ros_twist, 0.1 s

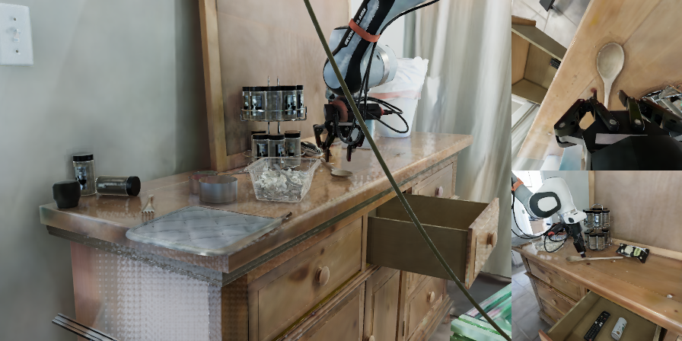R 601 -122 333, 20 -19 -96, 63 78 -2, 54. Camera -231 906 547, 74 -65 -19, -66 -75 0

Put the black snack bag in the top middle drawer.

twist: {linear: {x: 0.007, y: -0.004, z: -0.024}, angular: {x: -0.02, y: 0.02, z: 0.03}}
gripper: {position: 0.053}
